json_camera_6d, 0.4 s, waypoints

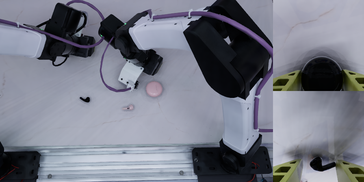R 35 -91 798, 25 7 97, -84 -49 25, 43. L -180 -155 824, 13 -20 97, 98 20 -9, 50. Camera 706, 0 -41 -91
{"right": {"position": [0.035, -0.091, 0.798], "rotation": [-0.487, 0.871, 0.060, -0.837, -0.486, 0.251], "gripper": 0.043}, "left": {"position": [-0.180, -0.155, 0.824], "rotation": [0.178, -0.960, -0.218, 0.976, 0.201, -0.086], "gripper": 0.050}}

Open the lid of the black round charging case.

{"right": {"position": [0.028, -0.108, 0.759], "rotation": [-0.596, 0.803, 0.014, -0.784, -0.586, 0.207], "gripper": 0.042}, "left": {"position": [-0.185, -0.171, 0.774], "rotation": [0.299, -0.858, -0.417, 0.868, 0.426, -0.255], "gripper": 0.008}}
